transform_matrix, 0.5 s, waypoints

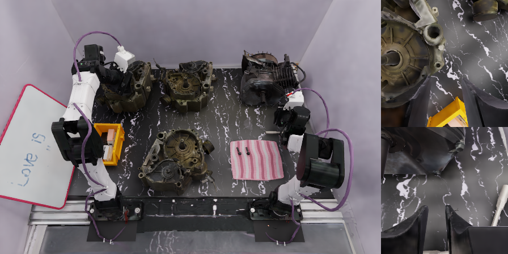R 405 -380 84, 93 -6 -36, -5 -100 3, 24. L 453 288 200, 52 -42 -74, -63 -77 0, 40. Camera -183 18 949, 51 0 -86, 0 -100 0
right matrix: 0.363 -0.049 0.930 0.405 0.010 -0.998 -0.057 -0.380 0.932 0.030 -0.362 0.084; gripper: 0.024
left matrix: 0.573 -0.634 0.519 0.453 -0.472 -0.773 -0.424 0.288 0.670 -0.002 -0.742 0.200; gripper: 0.040

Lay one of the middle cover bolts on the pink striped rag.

right matrix: 0.253 -0.072 0.965 0.463 0.032 -0.996 -0.083 -0.417 0.967 0.052 -0.250 0.097
left matrix: 0.572 -0.636 0.518 0.453 -0.473 -0.772 -0.425 0.287 0.670 -0.002 -0.742 0.200
